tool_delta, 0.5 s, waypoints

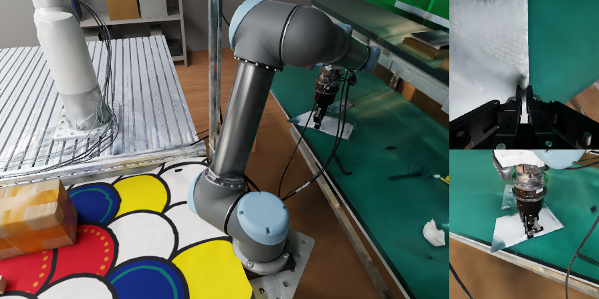R 385 694 1004, 0 100 0, -51 0 -86, 9. Camera 718, 0 63 77, 100 0 0

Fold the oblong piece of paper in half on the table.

R501485465500500500492
